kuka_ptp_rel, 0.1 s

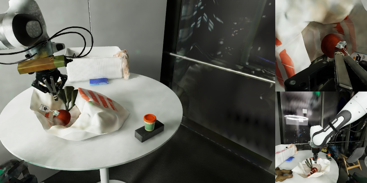R joints -22 -14 48 -143 5 135 -20, 425 180 150, 8 -10 -99, -66 74 -12, 1. Camera -34 -367 516, 82 35 -46, 41 -91 3

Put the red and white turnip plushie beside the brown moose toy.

PTP_REL {A1 -0.57, A2 0.22, A3 0.46, A4 -0.32, A5 0.45, A6 0.85, A7 2.46}
GRIP(40.5)
